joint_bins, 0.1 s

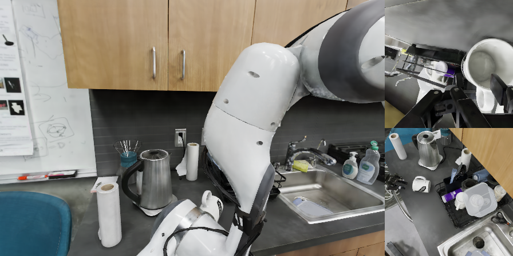R joints 46 36 -1 -123 -65 105 144, 453 151 79, 42 -83 -37, 81 53 -25, 41. Camera 65 506 549, 79 -55 -25, -56 -82 4

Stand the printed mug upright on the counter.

128 128 128 128 127 129 128 119
